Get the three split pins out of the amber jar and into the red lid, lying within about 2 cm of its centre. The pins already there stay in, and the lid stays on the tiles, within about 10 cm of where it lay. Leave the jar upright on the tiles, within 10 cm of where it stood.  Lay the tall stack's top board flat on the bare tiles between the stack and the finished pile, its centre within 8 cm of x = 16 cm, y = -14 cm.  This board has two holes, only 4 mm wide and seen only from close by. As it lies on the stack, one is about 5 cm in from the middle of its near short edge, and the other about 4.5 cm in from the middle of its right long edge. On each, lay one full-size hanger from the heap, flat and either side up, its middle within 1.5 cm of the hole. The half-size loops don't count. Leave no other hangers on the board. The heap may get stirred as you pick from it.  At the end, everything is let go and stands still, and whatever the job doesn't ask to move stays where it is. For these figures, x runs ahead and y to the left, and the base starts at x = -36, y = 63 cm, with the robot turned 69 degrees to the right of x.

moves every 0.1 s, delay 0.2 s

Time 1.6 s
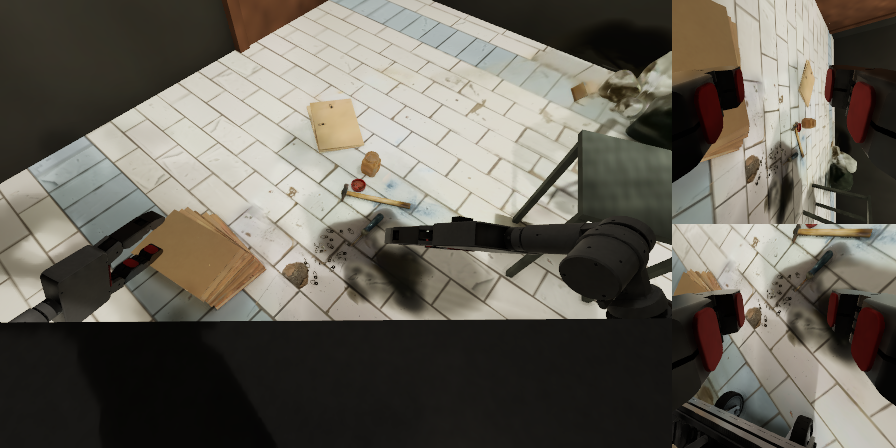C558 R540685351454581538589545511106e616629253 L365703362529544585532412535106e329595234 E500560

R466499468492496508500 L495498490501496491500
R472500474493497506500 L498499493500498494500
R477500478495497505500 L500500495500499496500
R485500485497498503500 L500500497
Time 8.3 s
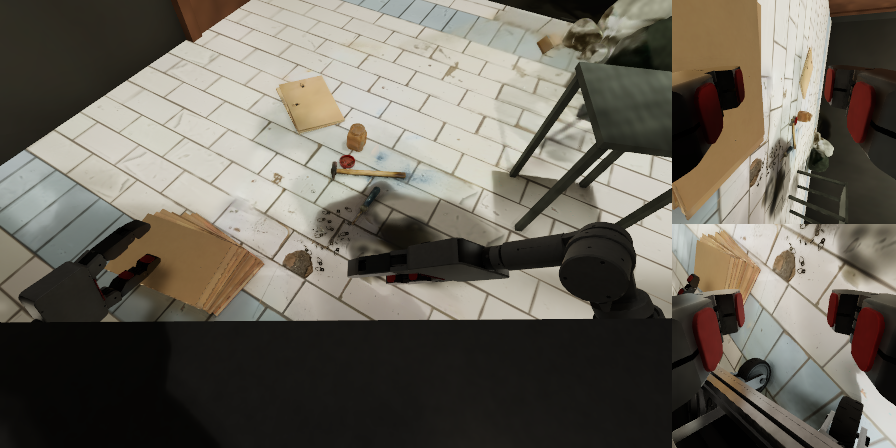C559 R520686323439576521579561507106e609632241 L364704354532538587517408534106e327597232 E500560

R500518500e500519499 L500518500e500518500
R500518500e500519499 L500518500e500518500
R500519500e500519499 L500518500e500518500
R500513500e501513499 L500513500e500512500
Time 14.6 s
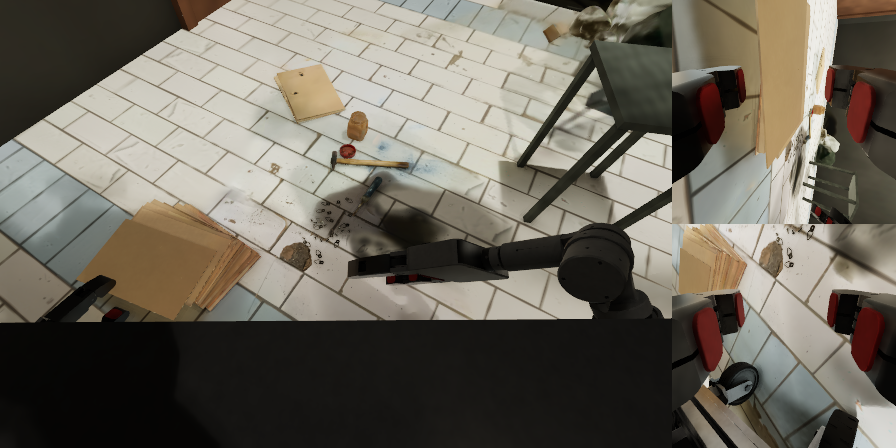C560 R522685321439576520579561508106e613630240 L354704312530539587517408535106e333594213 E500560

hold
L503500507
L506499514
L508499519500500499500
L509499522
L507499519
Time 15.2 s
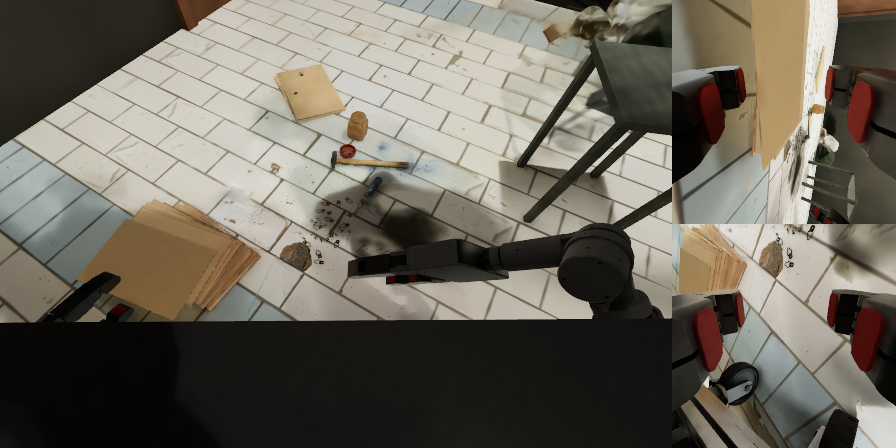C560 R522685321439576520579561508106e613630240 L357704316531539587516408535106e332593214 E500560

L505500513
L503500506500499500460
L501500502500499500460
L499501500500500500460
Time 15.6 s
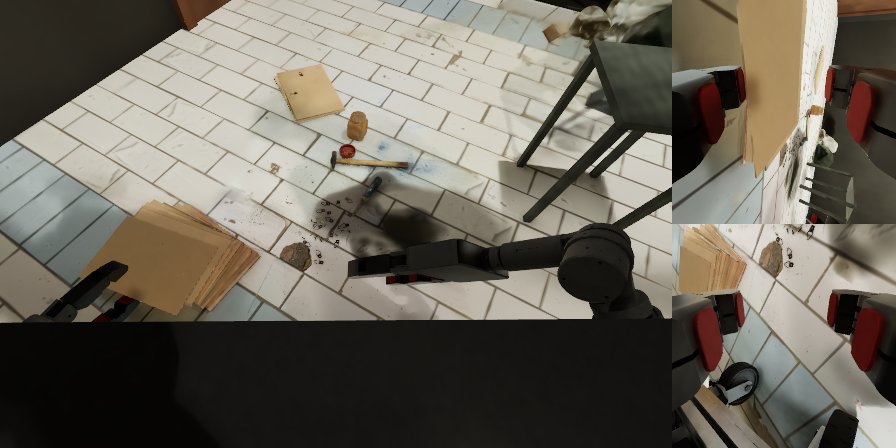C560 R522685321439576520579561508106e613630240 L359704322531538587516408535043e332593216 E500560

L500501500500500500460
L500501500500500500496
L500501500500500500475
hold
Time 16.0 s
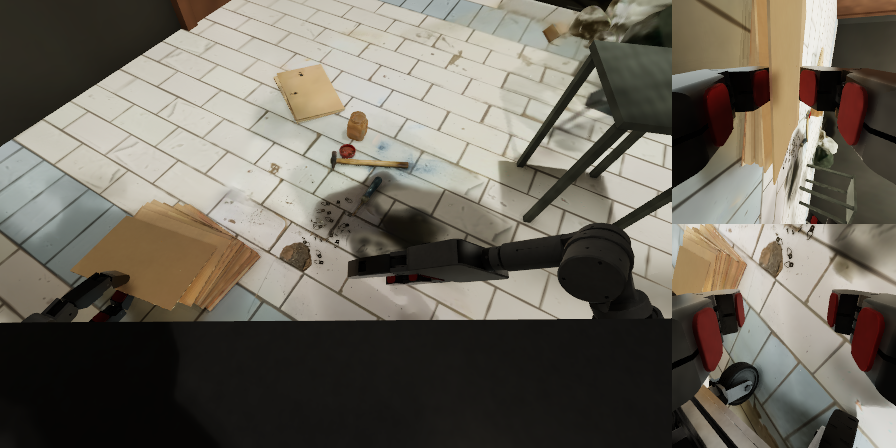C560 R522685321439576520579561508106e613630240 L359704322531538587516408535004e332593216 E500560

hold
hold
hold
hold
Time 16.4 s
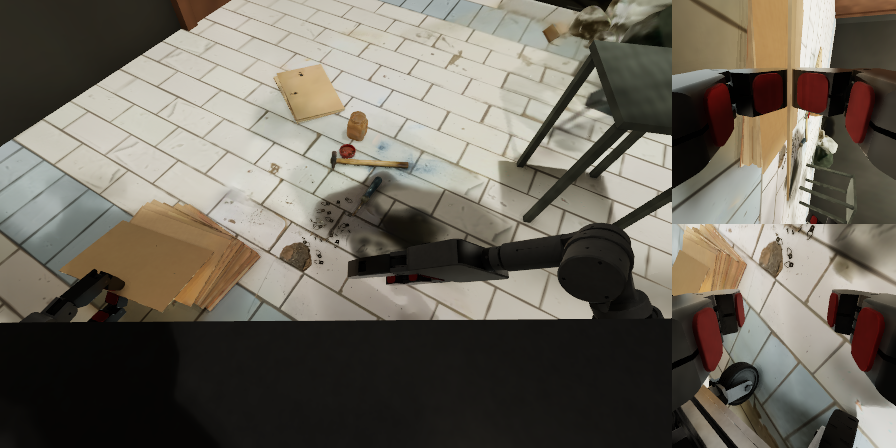C560 R522685321439576520579561508106e613630240 L359703322531538587516408534001e332593216 E500560

hold
L500499500
L500498501
L501497502
L501496502
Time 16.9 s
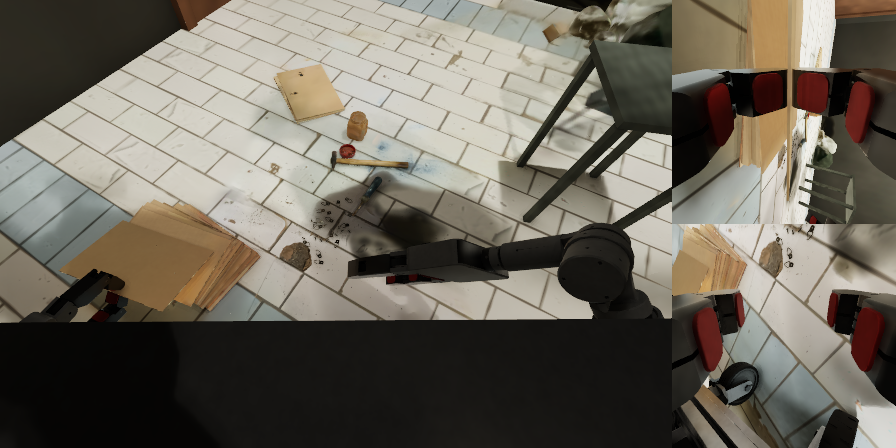C560 R522685321439576520579561508106e613630240 L359703323531538587516407535001e331593216 E500560

L501494502
L501493503
L501494503
L501494503
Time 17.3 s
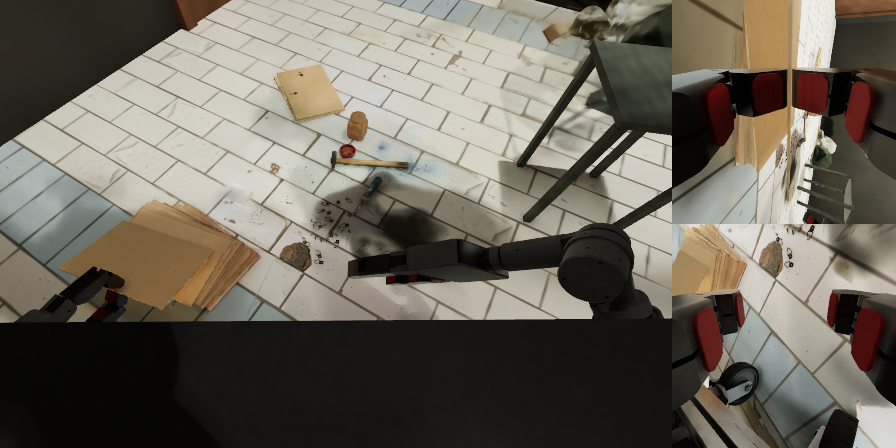C560 R522685321439576520579561508106e613630240 L360700323531538587515408535001e330590216 E500560

L500496502
hold
hold
hold
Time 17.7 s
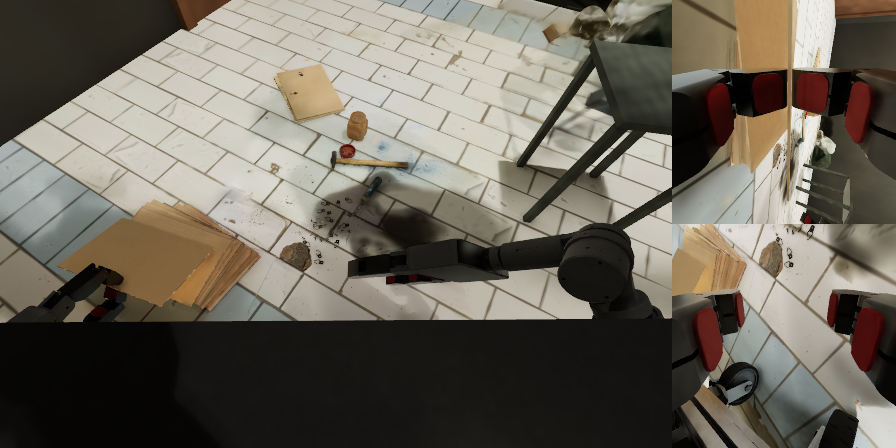C560 R522685321439576520579561508106e613630240 L360699324531538587515408535001e329588216 E500560

hold
hold
L500493500
L500485500
L500476499
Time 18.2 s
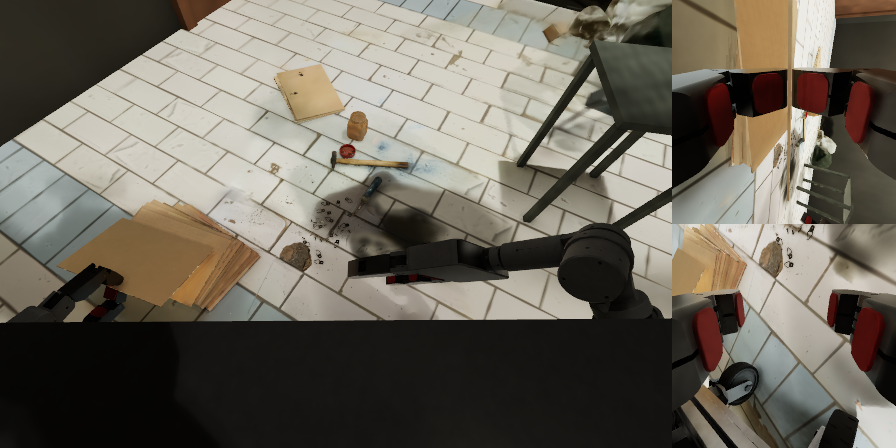C560 R522685321439576520579561508106e613630240 L360698324531538587516408535001e328586217 E500560

L499471498
L492473490498500501500
L486477482496501502500
L477486469493502502500
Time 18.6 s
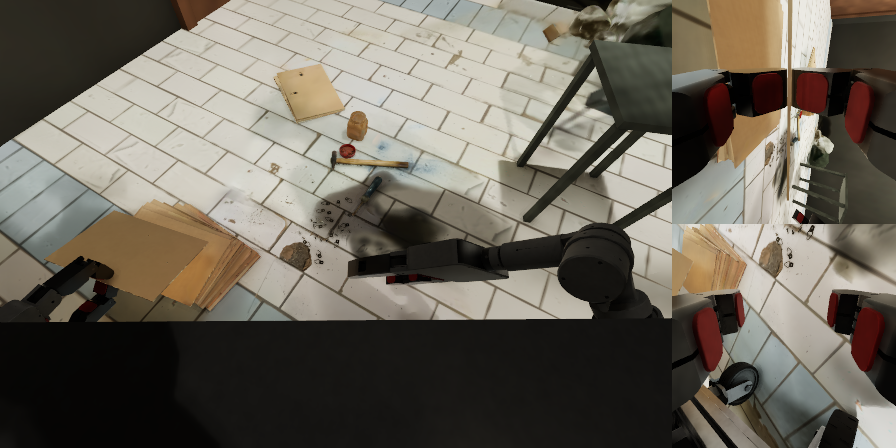C560 R522685321439576520579561508106e613630240 L358685324530538587516408535001e324574218 E500560

L472493461491503502500e502464472
L468496456491503503500e506468464
L466495457492503504500
L469494462493503504500
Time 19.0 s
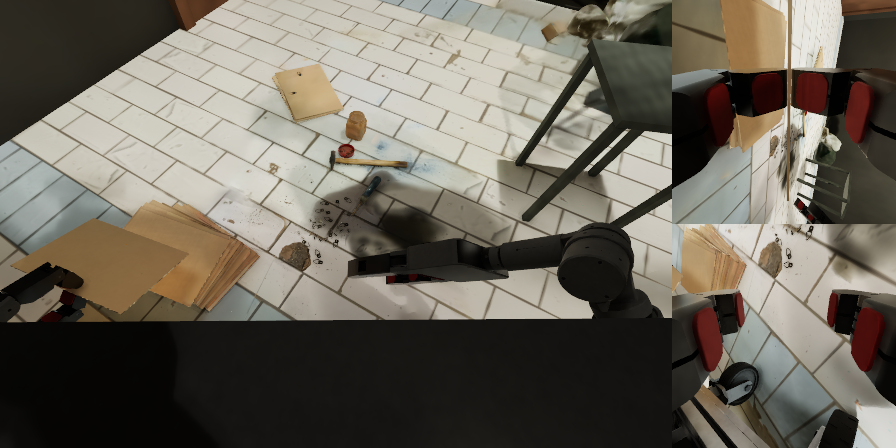C560 R522685321439576520579561508106e613630240 L347680310531548582520413544001e323559214 E500560

L472494464493502503500
L478495472494502502500
L483496478495502502500
L489498486497501501500
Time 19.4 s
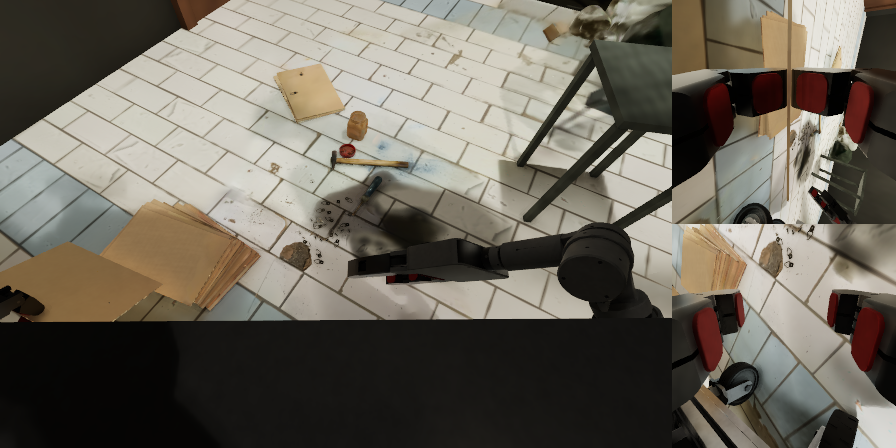C560 R522685321439576520579561508106e613630240 L334678296531557576526418552001e325551207 E500560

L493499491
L497500496e502500495
Le502500495
hold
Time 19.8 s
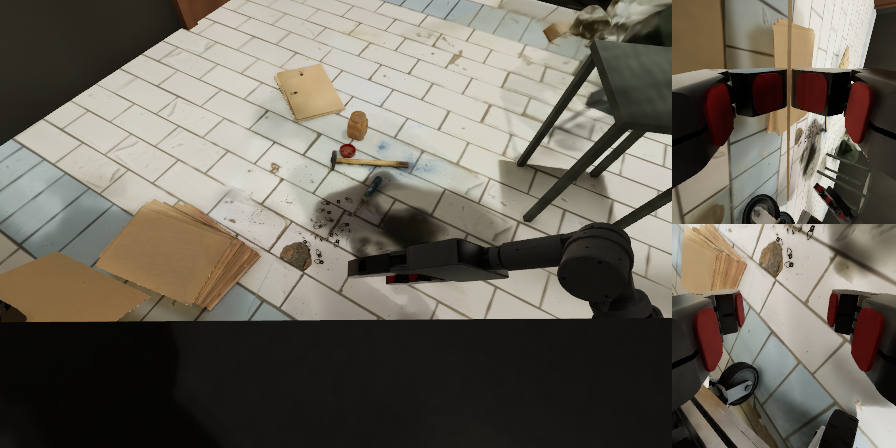C560 R522685321439576520579561508106e613630240 L331677292531560574527420553001e325548206 E500560

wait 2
B505501495
B509501489
B513500484
B516499481
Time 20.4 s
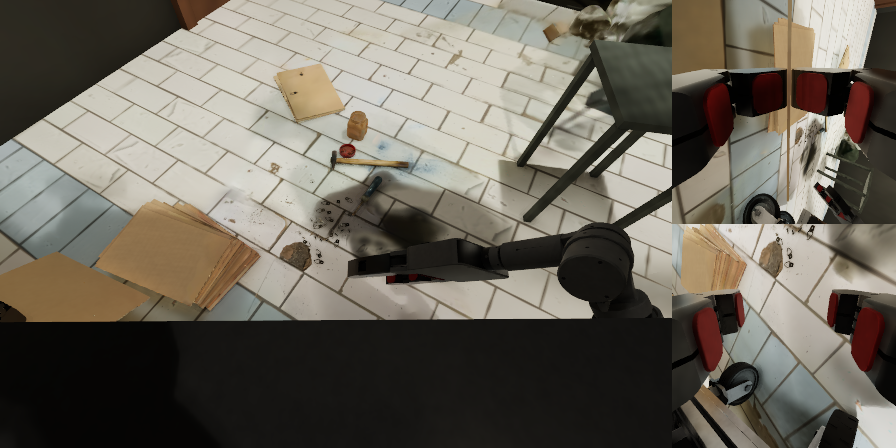C560 R523685322439576521579561508106e613630240 L332677292532560574527420553001e326548207 E500560

B517498479
B517497478
B517497477
B517496477
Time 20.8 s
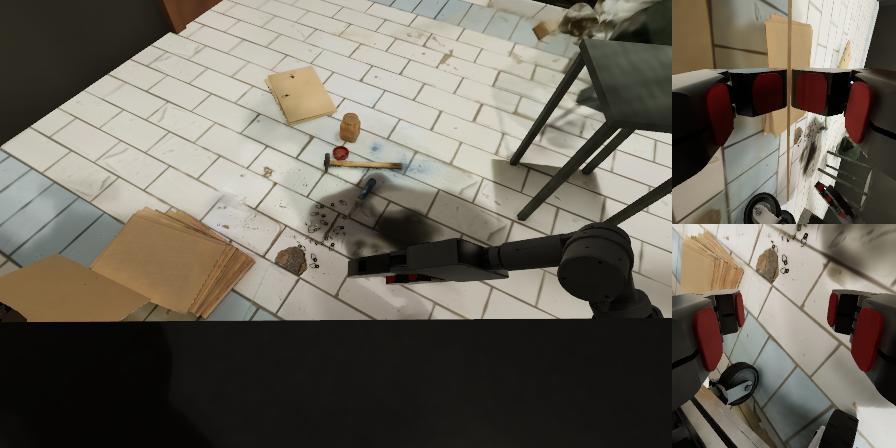C560 R522685322439576521579561507106e611630239 L331677294533560573528420553001e324548209 E500560

B517496477
B518496477
B518496477
B518497477
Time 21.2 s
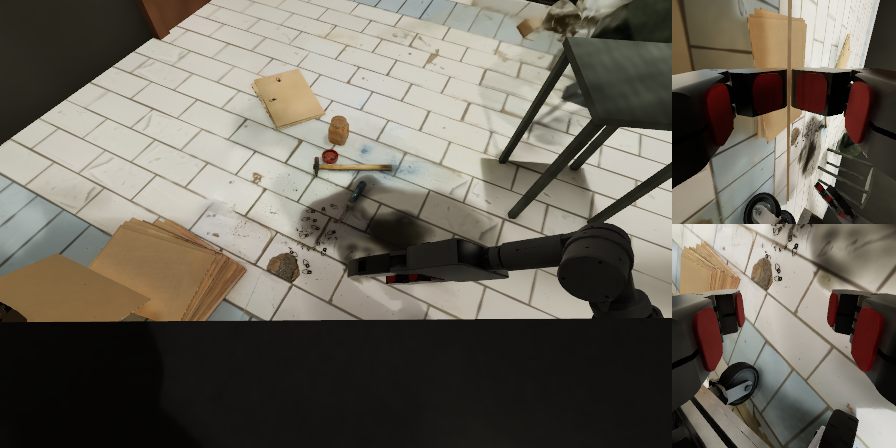C560 R524683324439576522579561507106e613628241 L333676297533560573528420553001e326547211 E500560

B518497477
B518497477
B517496477
B517496477
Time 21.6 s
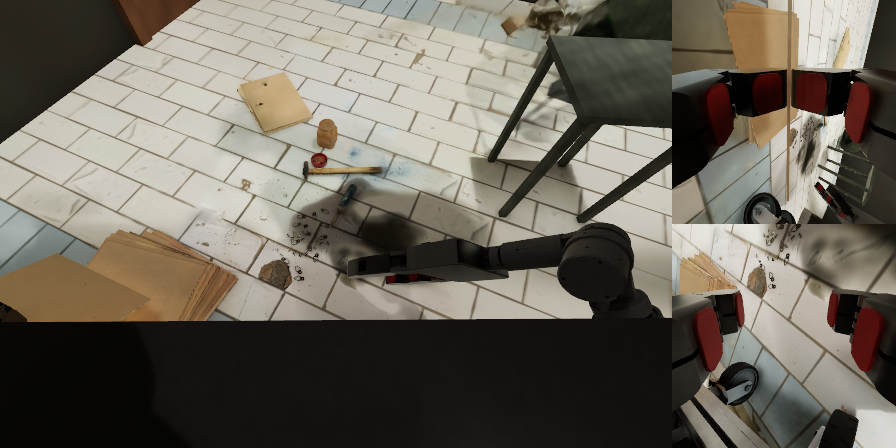C560 R522685323439576521579561507106e612631241 L331678295532560573527420553001e325549209 E500560

B517496477
B518496477
B518497477
B518497477
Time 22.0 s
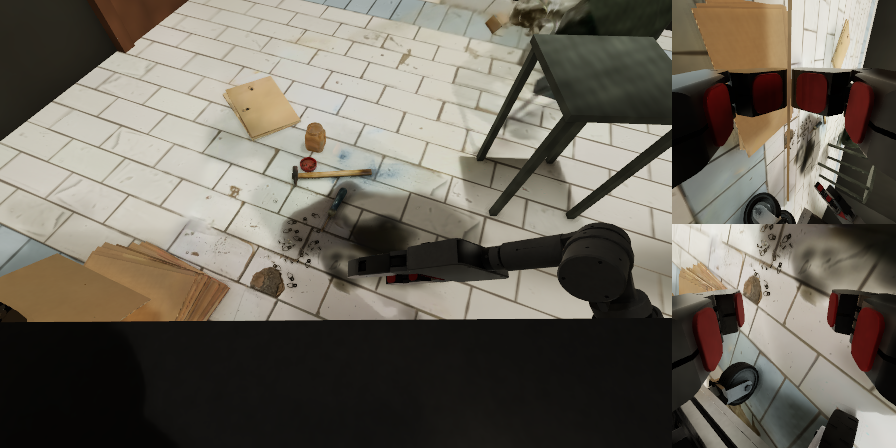C560 R529686321439576521579561507106e618631238 L337679293533560573528420553001e330550208 E500560

B518497477
B518497477
B518496477
B518496477
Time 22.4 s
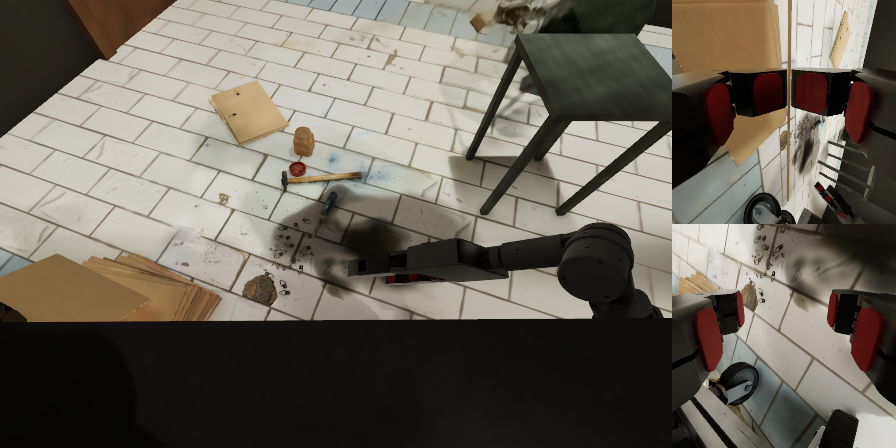C560 R525687326439576521579561507106e614633244 L334680298532560573527420553001e327551212 E500560

B517496477
B517496477
B517497477
B518497477
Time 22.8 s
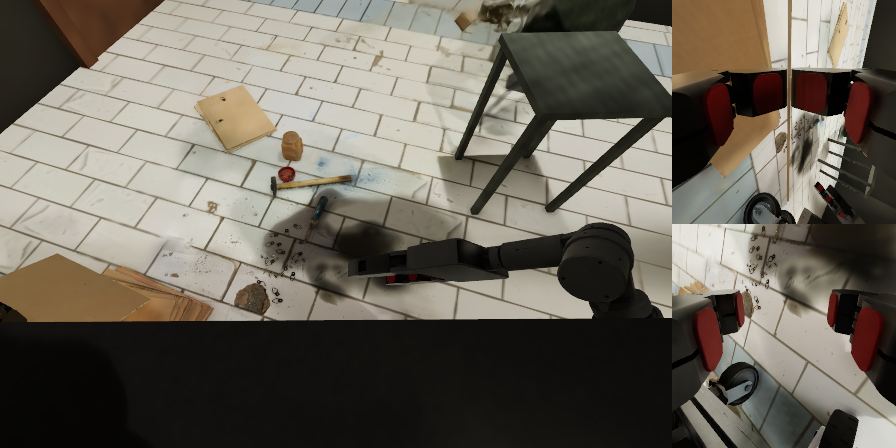C560 R521685324439576521579561507106e611631241 L330678296533560573528420553001e323549210 E500560

B518497477
B518497477
B518497477
B518496477
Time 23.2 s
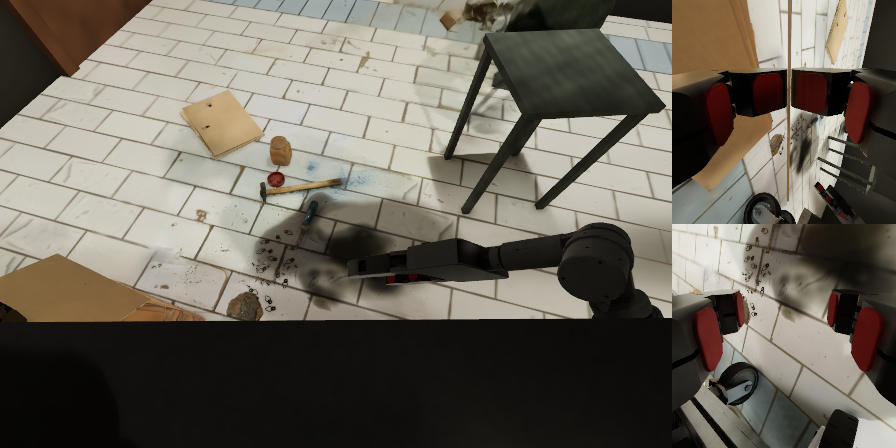C560 R525684323439576521579561507106e614630241 L334677295533560573528420553001e327548209 E500560

B518496477
B518496477
B518497477
B518497477
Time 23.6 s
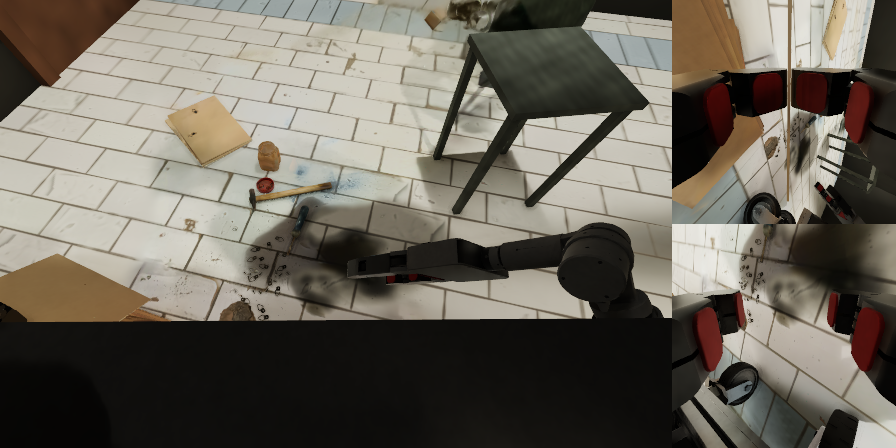C559 R524684326439576521579561507106e613629243 L333676298533560573528420553001e326547212 E500560

B518497477
B518497477
B518497477
B518497477
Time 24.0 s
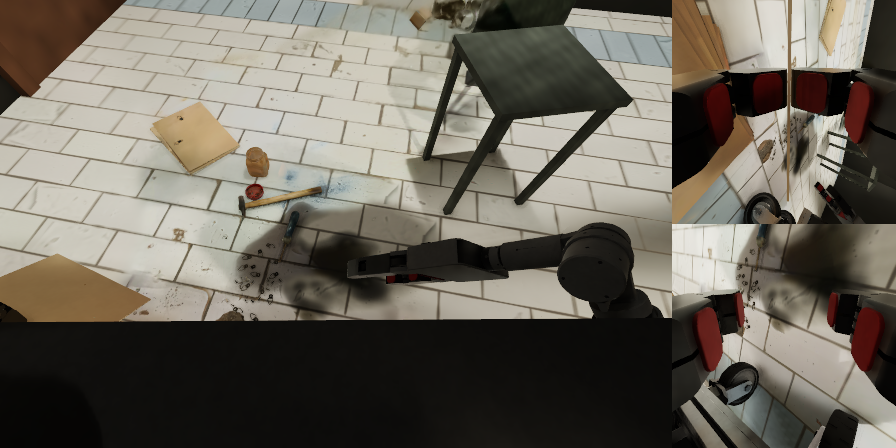C560 R527685319439576521579561508106e617631238 L336678290532560573527420553001e330549204 E500560

B518497477
B518497477
B518497477
B518497477
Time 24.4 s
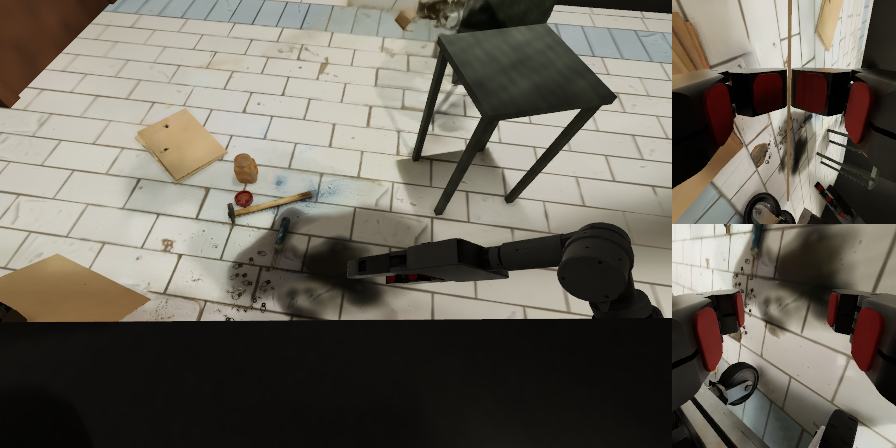C560 R526682325439576521579561508106e615628244 L335675296532560573527420553001e328546211 E500560

B518496477
B518496477
B518496477
B518497477
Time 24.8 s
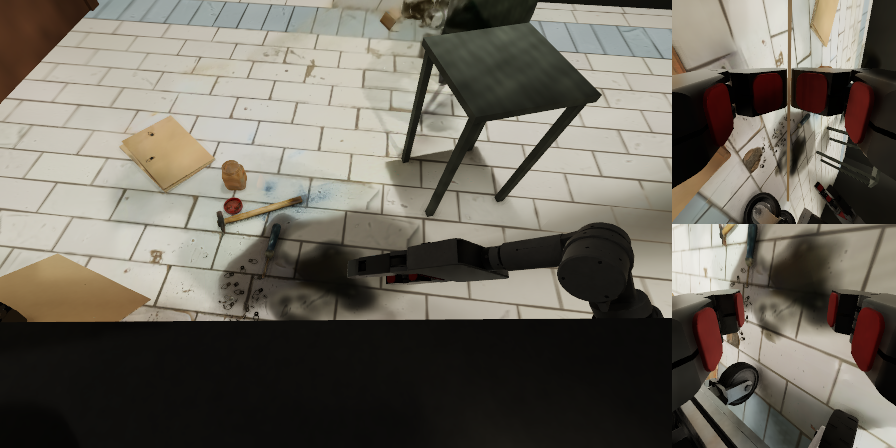C560 R522685321439576521579561507106e612630239 L331678293532560573527420553001e324549207 E500560

B518497477
B518497477
B518497477
B518497477
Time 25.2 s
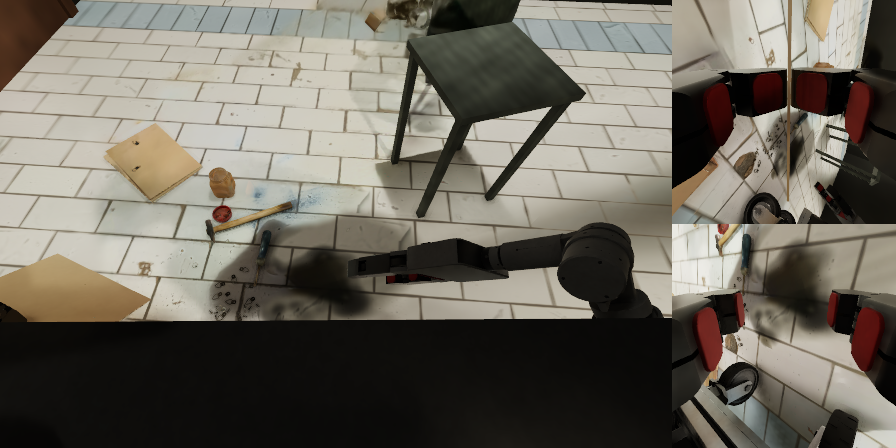C560 R522685323439576522579561507106e611630241 L331678297533560573528420553001e323549211 E500560

B518497477
B518497477
B518497477
B518497477
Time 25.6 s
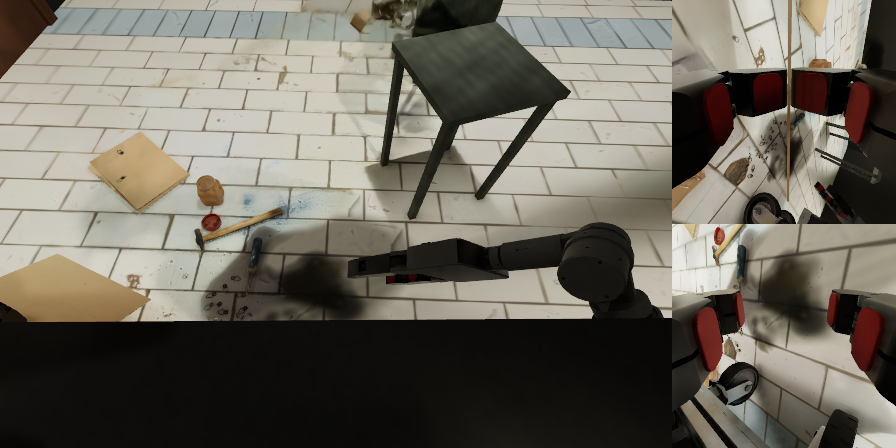C559 R524682328439576520579561508106e614628247 L333675297532560574527420554001e327546212 E500560

B518497477
B518497477
B518497477
B513498483
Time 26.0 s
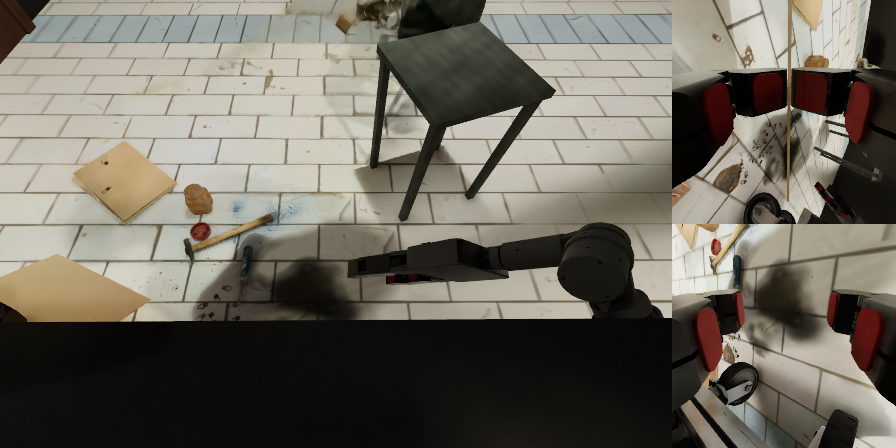C560 R522685323439576521579561508106e612630242 L331677294532560573527420553001e324548208 E500560

B509499489
B505499494
hold
hold
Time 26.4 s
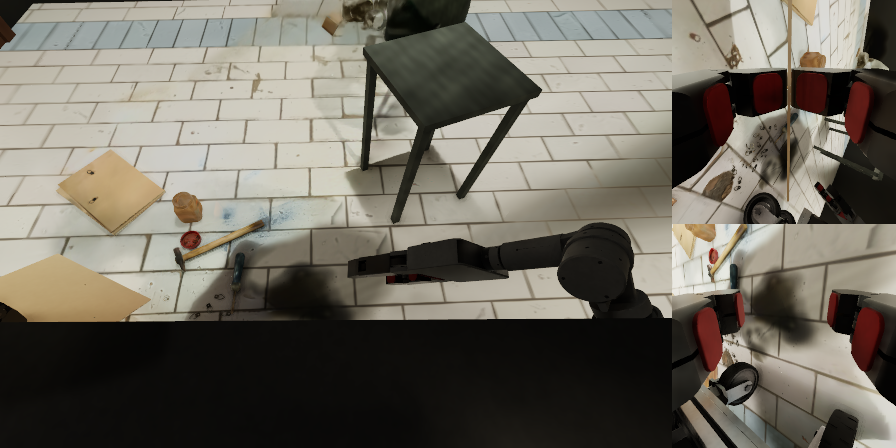C561 R524688319439576521579561508106e614633237 L333680290532560573527420553001e327552204 E500560

hold
hold
L500506498
L500512496
L500522494500501501500
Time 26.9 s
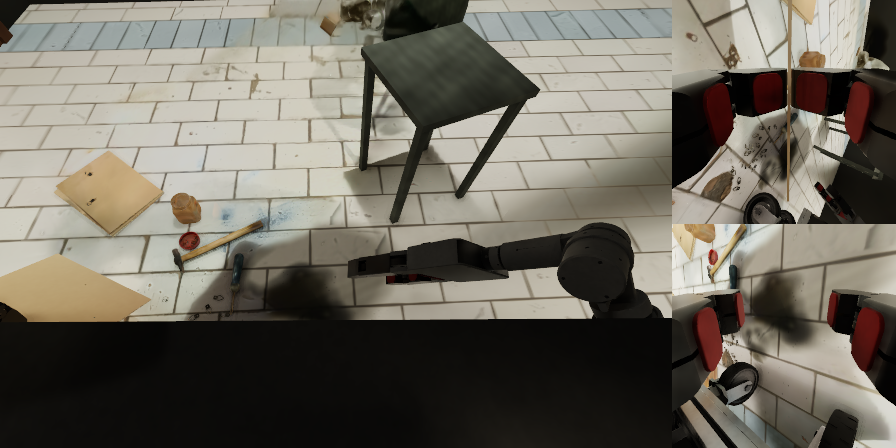C561 R524688319439576521579561508106e614633237 L333680289532559574527420553001e327553204 E500560

L500531492
L501535491
L501535492
L500530495501501500500
